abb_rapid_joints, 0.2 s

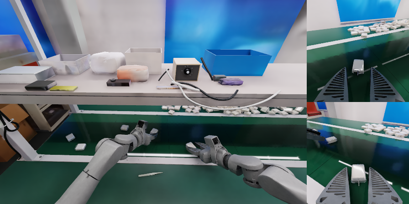R joints -67 -55 -13 -115 47 -24 -3, 539 -206 22, 74 35 -57, 43 -91 0, 60. L joints 46 19 22 -110 -22 50 6, 625 46 46, 75 -33 -57, -41 -91 -1, 66. Base. Camera 50 24 658, 84 1 -54, 0 -100 -1
T_ROB_R: MoveAbsJ [-67.4,-54.8,-12.8,-115.4,46.9,-23.9,-3.3], vmax, fine, tool0;
T_ROB_R: g_MoveTo 59.7;
T_ROB_L: MoveAbsJ [46.5,18.8,22.2,-110.4,-22.3,50.5,5.6], vmax, fine, tool0;
T_ROB_L: g_MoveTo 66.4;
Set_base [0.0,0.0,0.0];

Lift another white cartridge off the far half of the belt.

T_ROB_R: MoveAbsJ [-69.2,-55.8,-11.1,-116.7,48.0,-24.0,-3.4], vmax, fine, tool0;
T_ROB_R: g_MoveTo 61.0;
T_ROB_L: MoveAbsJ [44.3,20.9,23.1,-106.7,-22.3,47.6,0.1], vmax, fine, tool0;
T_ROB_L: g_MoveTo 65.9;
Set_base [-0.1,0.1,0.0];
